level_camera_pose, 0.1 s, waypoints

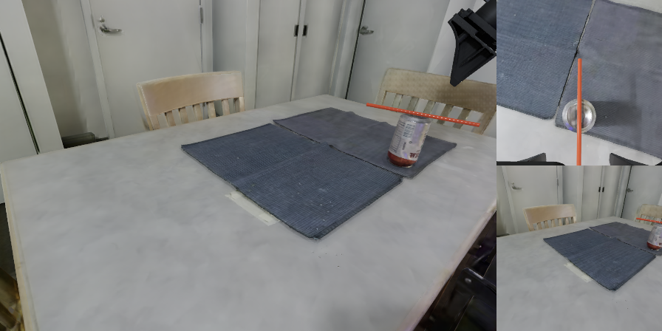R 431 94 594, -46 84 29, 55 1 84, 73. Camera 310, 2 47 88, 100 -4 0
R608523399454584529555501584073

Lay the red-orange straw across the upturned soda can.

R608522399454583531556500583073
